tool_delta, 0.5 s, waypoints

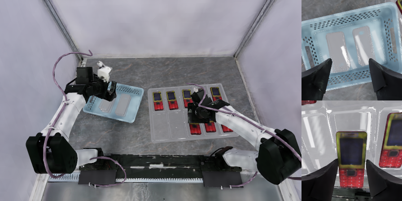R 218 790 324, -5 93 37, 100 5 -1, 55. L -247 691 448, 31 73 61, 89 0 -45, 79. Camera 857, -2 87 50, 100 3 0

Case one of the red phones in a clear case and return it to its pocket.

R506505528496512495485 L482469513507478490501
